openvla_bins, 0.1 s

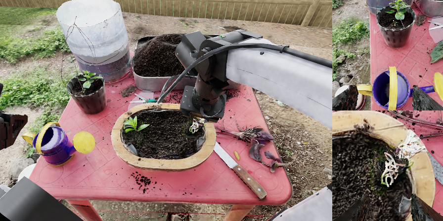R 87 18 546, -2 45 89, 97 23 -10, 43. L -349 17 447, 7 -25 97, 98 19 -2, 54. Camera 574, -1 -68 -73

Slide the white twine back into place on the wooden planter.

127 128 130 127 129 130 113 128 128 128 128 128 128 148
